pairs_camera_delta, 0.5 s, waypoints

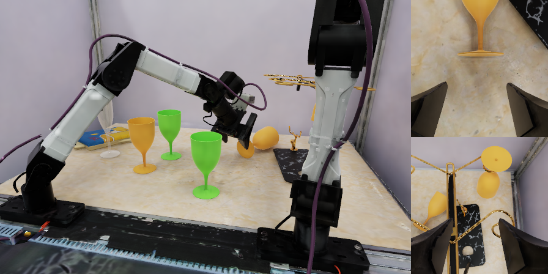R 373 -239 832, 19 10 98, 98 6 -20, 65. L 105 13 949, 50 48 72, 72 24 -65, 86. Camera 403, 0 -94 -33

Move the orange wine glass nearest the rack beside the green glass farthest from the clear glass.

R: position x=-37 y=+32 z=-25 rotation rx=-6.3 ry=-5.7 rz=-0.5 grip=-22 | L: position x=+0 y=-1 z=+0 rotation rx=+0.0 ry=-0.1 rz=-0.8 grip=+1
